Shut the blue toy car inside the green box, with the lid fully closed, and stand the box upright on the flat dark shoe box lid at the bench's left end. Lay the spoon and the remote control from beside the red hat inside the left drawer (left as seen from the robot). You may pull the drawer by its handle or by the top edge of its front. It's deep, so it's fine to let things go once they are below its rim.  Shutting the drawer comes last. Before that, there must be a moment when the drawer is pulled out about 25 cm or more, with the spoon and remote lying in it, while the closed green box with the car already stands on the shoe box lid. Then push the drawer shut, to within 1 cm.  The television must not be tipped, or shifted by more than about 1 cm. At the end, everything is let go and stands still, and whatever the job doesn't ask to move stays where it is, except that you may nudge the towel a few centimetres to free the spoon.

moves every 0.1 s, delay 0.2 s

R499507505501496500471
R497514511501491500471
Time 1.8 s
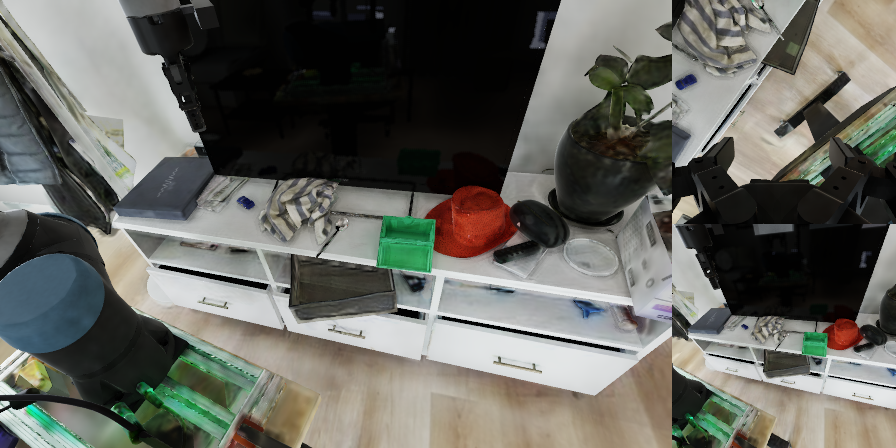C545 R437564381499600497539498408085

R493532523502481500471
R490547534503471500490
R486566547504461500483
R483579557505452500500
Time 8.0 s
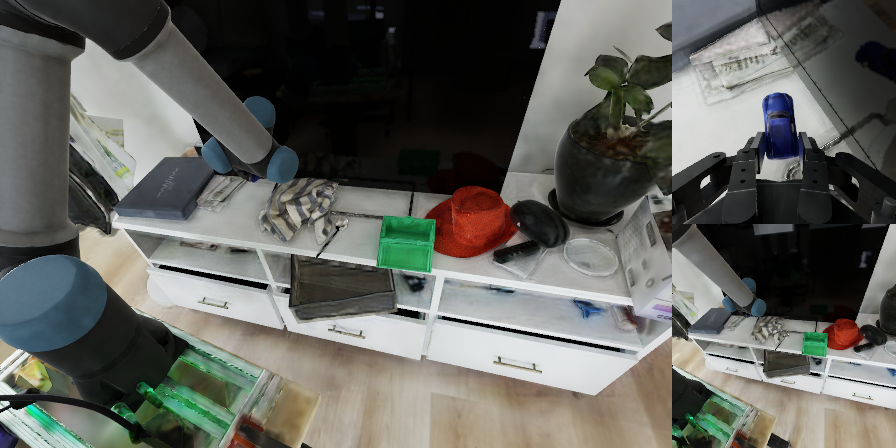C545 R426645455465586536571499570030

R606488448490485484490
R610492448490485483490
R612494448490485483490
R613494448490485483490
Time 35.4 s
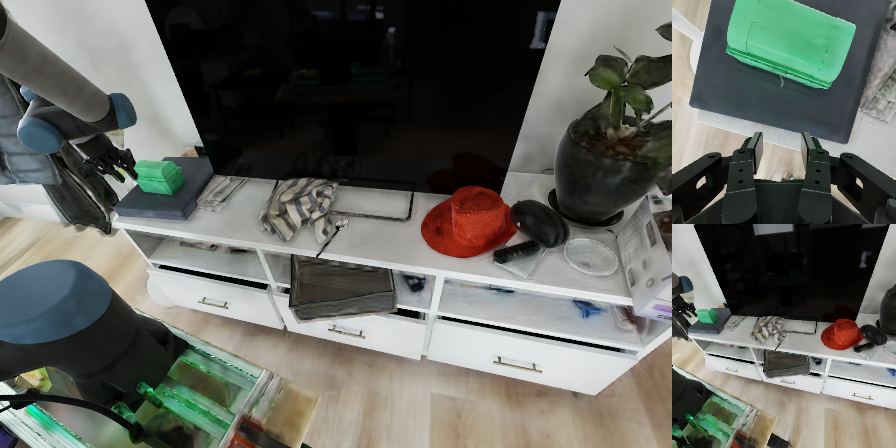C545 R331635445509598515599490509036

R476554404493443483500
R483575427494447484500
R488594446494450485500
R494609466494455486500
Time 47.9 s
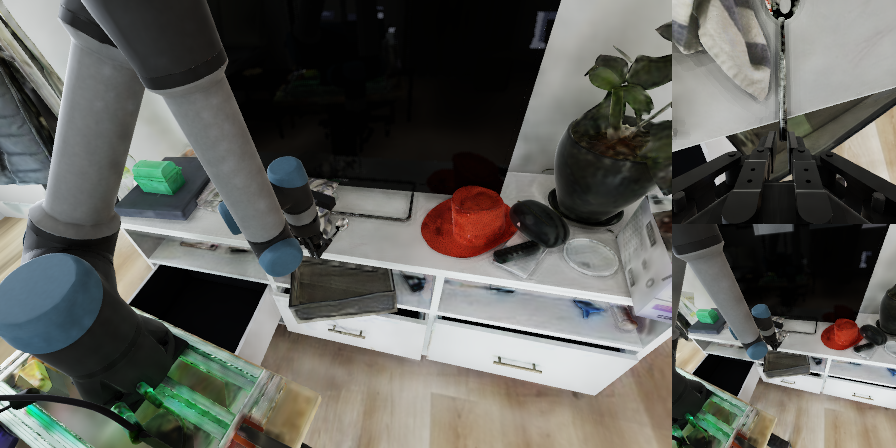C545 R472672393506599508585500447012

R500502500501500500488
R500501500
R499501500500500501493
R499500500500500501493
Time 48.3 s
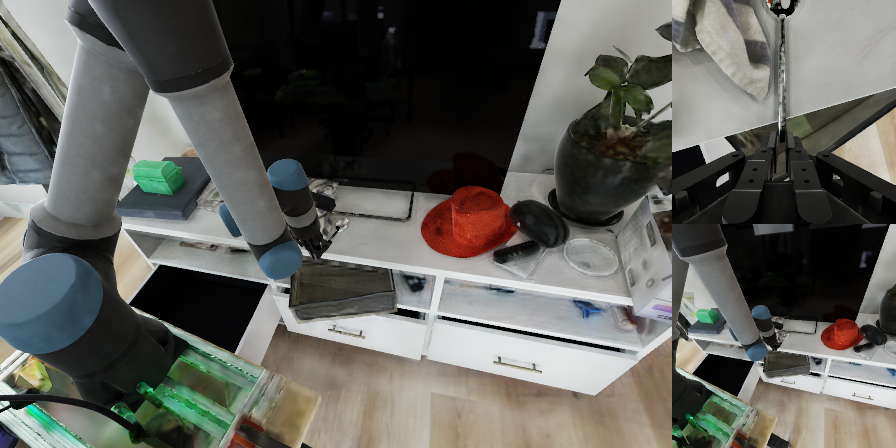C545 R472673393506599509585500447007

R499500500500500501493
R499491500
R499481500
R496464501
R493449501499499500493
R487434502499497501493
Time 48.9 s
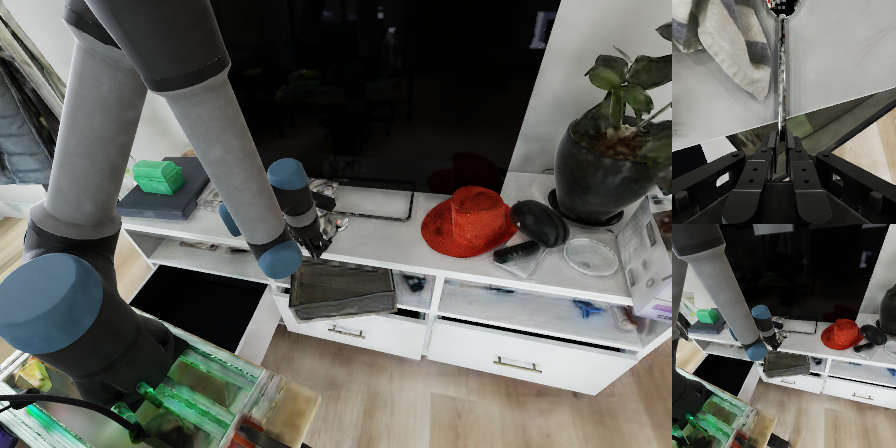C545 R472671393505599509585500447007

R481422502498495501493
R480428502498495501493
R481436502498495501493
R486455501499497500493
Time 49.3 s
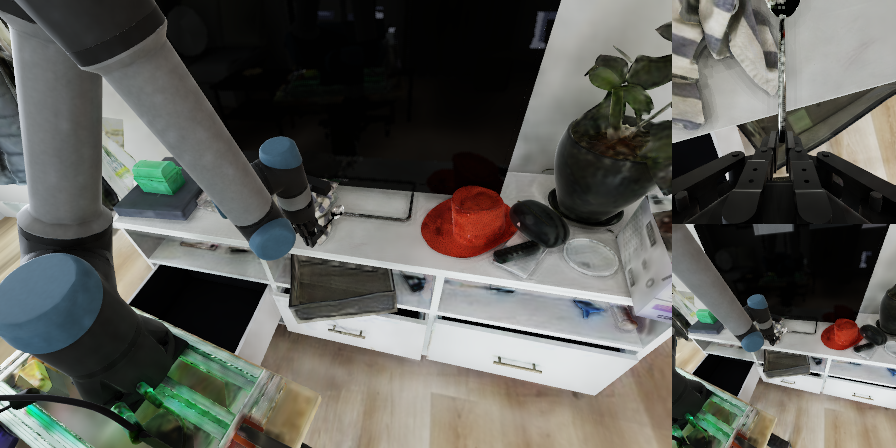C545 R470657394505599509586501449007

R490471501
R494483500
R496491500
R497495500
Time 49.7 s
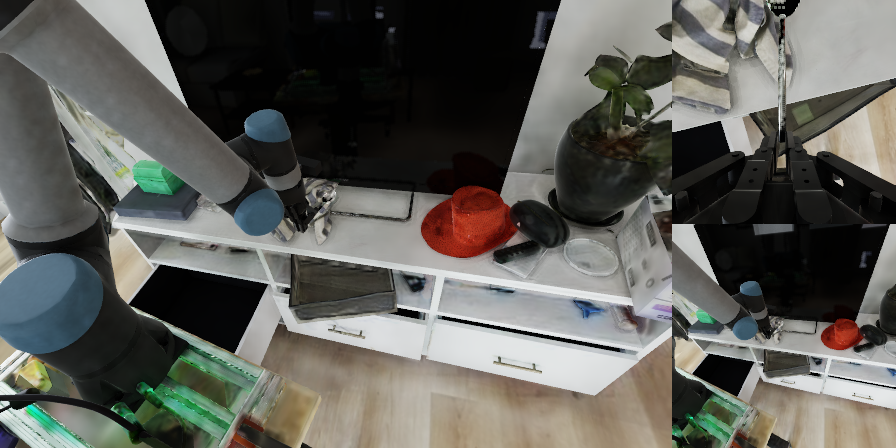C545 R467646394504600508587500451007

R498497500
R499498500
hold
hold
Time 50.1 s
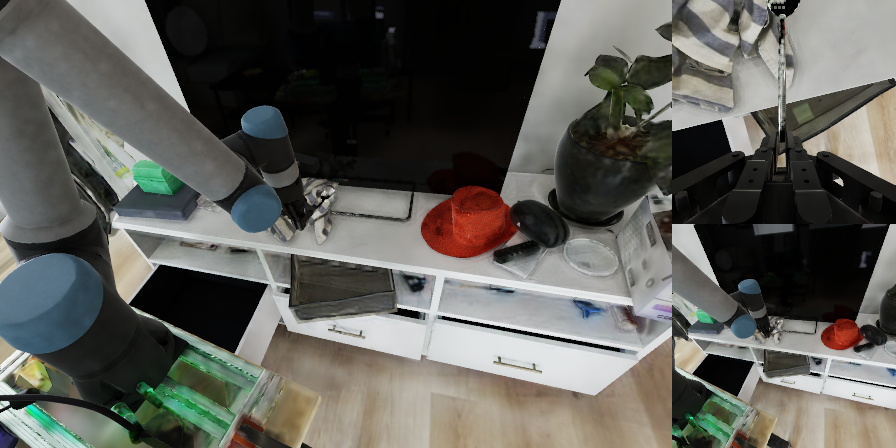C545 R466644394504600508587500451007

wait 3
R492500503499496500493
R484499505498491500493
R464497511497481499493
R446495516495472498493
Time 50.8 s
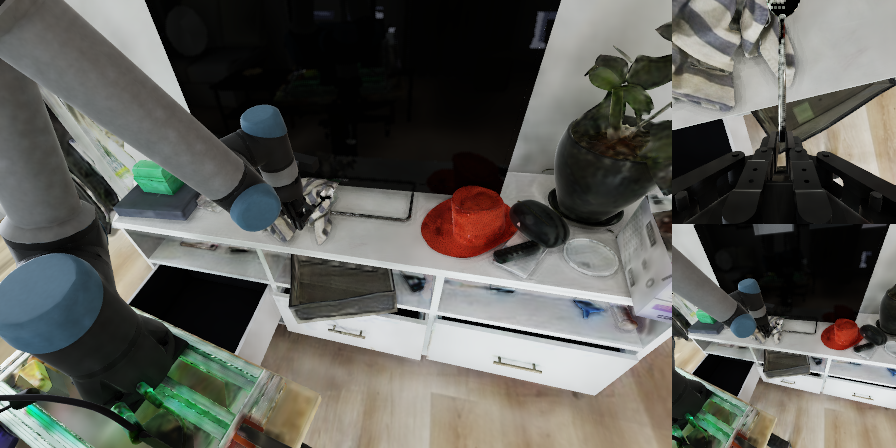C545 R465644394504600508588500452007

R425494521494462498493
R409492525492454497493
R397492525491448497493
R389492523490444497493
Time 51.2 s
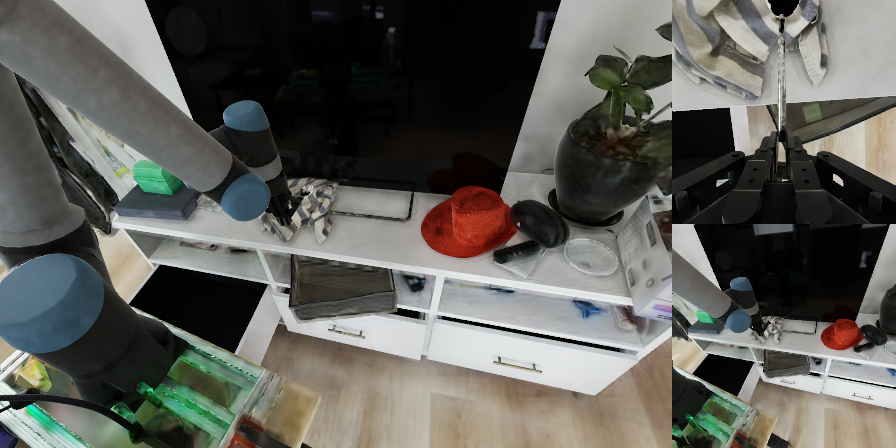C545 R454643398504600505596498471007

R385494516491442496493
R383495511491441496493
R383497503492440496493
R382500497492439496493
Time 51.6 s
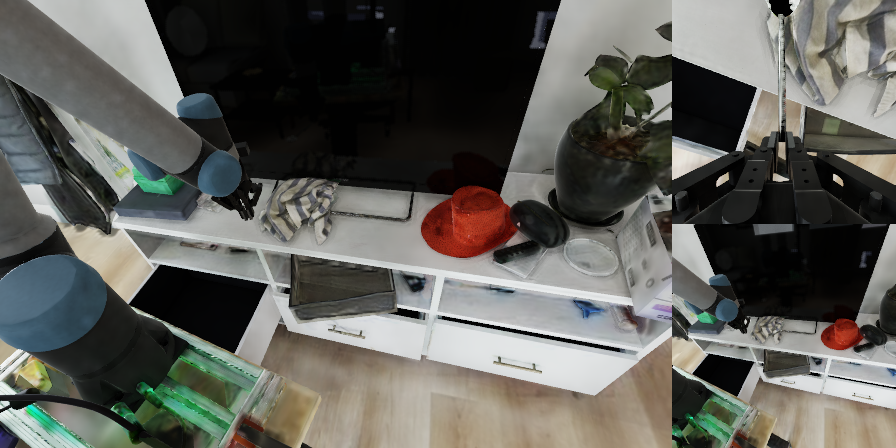C545 R428641404506600499599495516007

R384510493493439497493
R385521492493440497493
R391537492492450495493
R396550494492460493493
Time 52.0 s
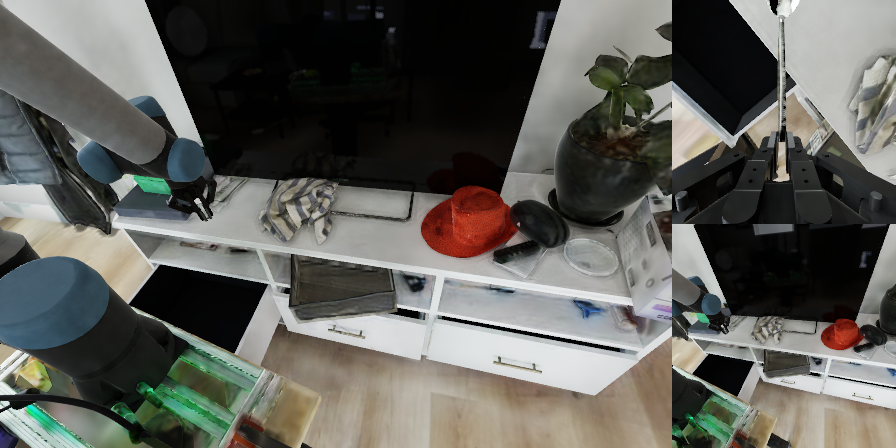C545 R400641405510599497578494562007

R403563497493470492493
R409573499493477491493
R416582501494481491493
R420588502494483491493
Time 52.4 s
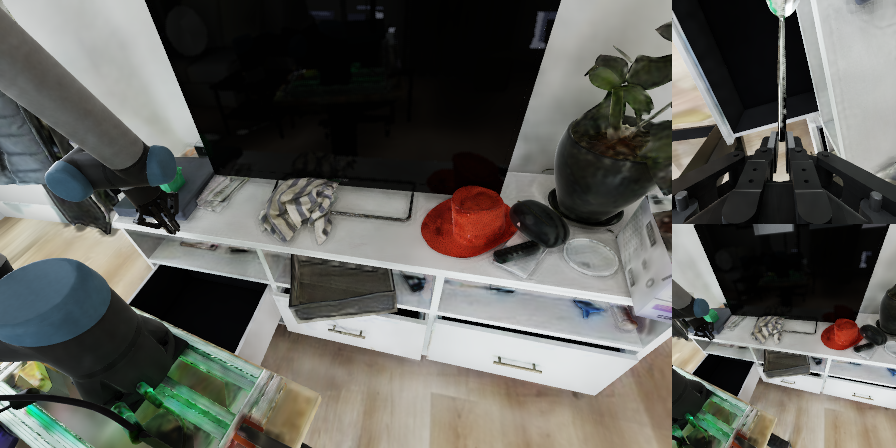C545 R375651404516599495551496586007

R428595503495484491493
R435601503495485491493
R448607502496489493493
R460612501498492495493
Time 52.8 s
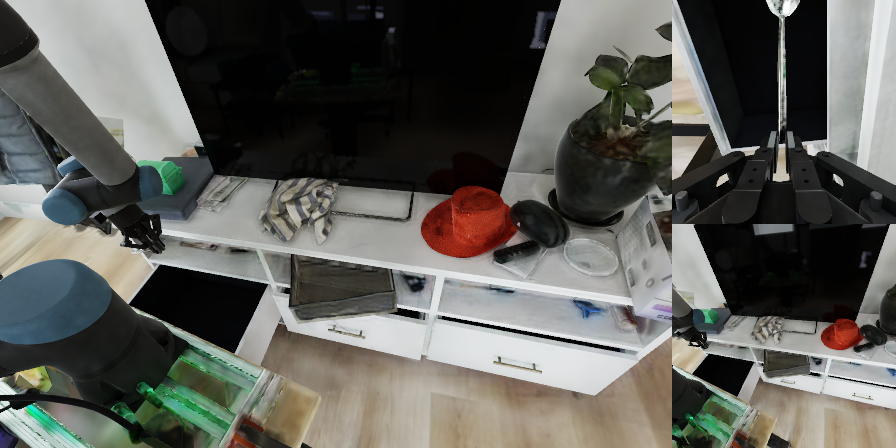C545 R356671404524597492537498593007

R474617500499496497493
R484619499
R492617499
R497613499
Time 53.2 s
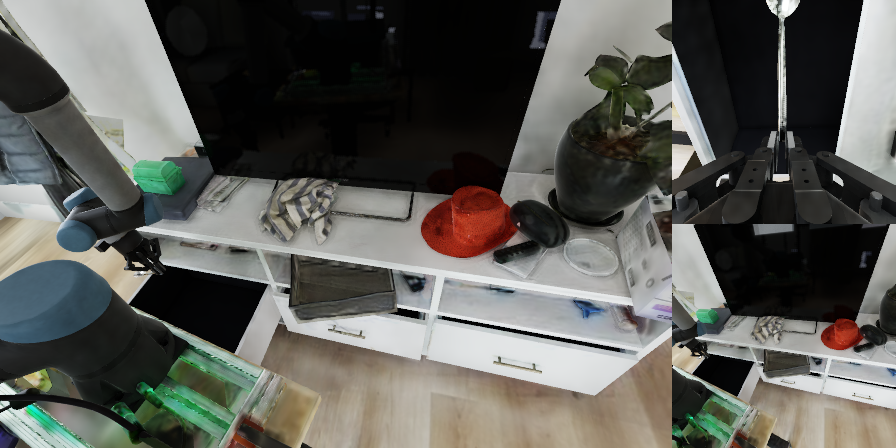C545 R345697405530595492530499596007

R499606498
R500600498
R500583498
R500568498
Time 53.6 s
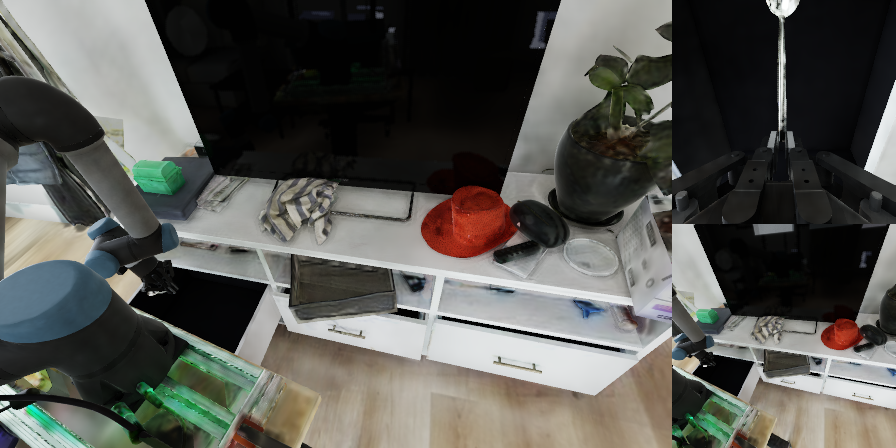C545 R344724405530595492529499596007

R501546498
R501529499
R501517499500500501523
R501509499500500501523
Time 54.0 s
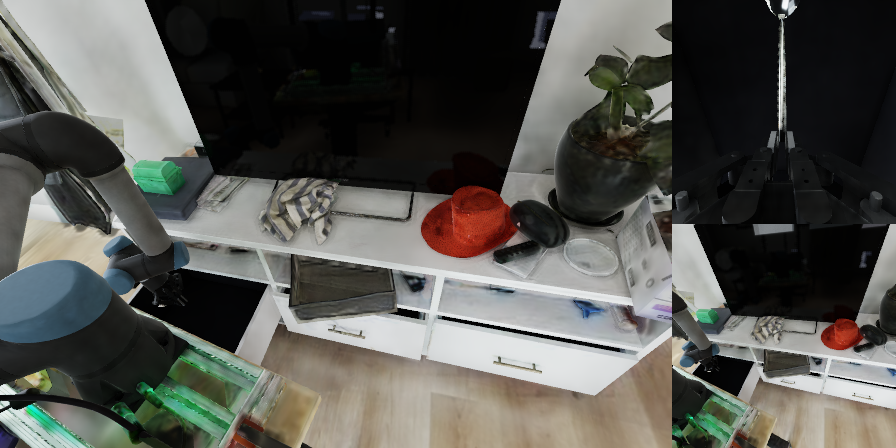C545 R344740405530595492529499596007

R500506499500500501523
R500504499500500500523
R500503499500500500514
R501502499
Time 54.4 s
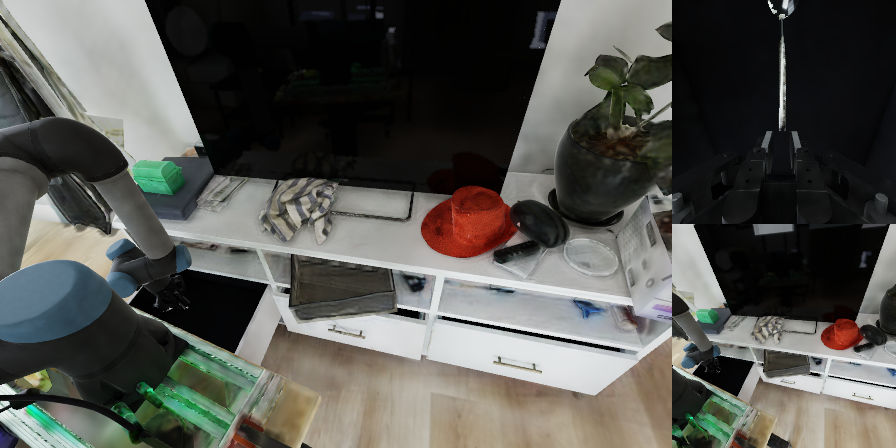C545 R344743405530595492529499596023

hold
hold
hold
hold
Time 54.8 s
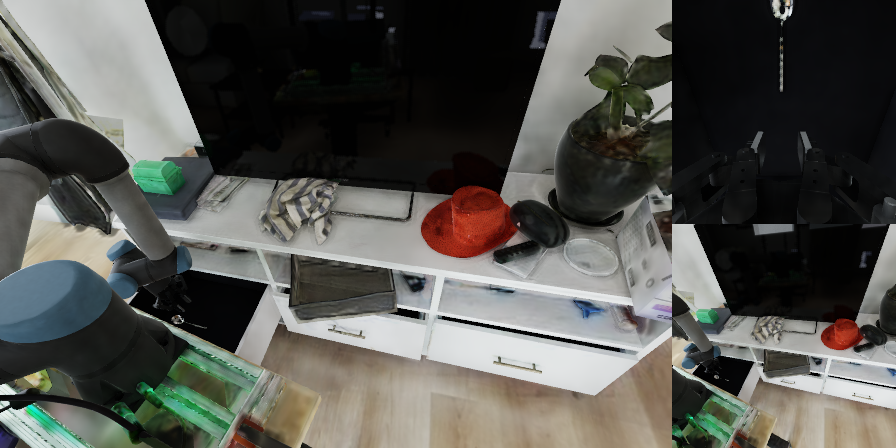C545 R344744405530595492529499596030

hold
R500490500500500500520
R500481499500500500520
R499458498500500500520
R498437498500500500520
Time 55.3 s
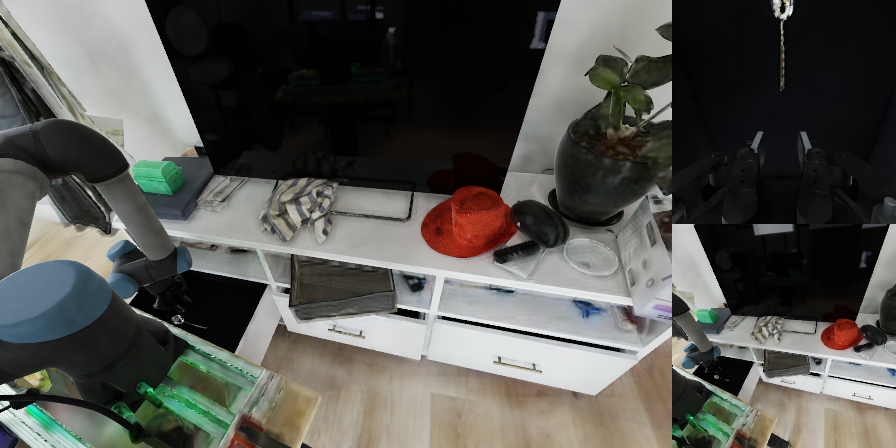C545 R344743404530595492529499596030

R498414496500500500508
R497397495
R499386494
R500380493
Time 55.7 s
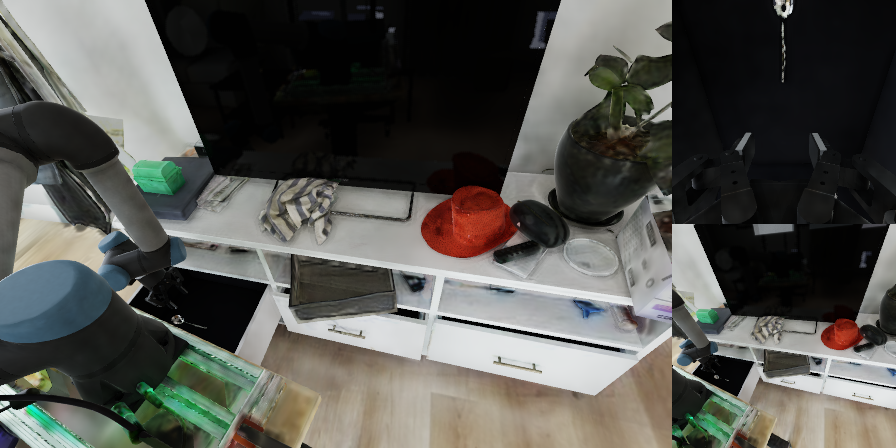C545 R344731404530595492529499596050

R508378493501503501500
R516378494502505501500
R531382495505518503500
R543385497508529505500
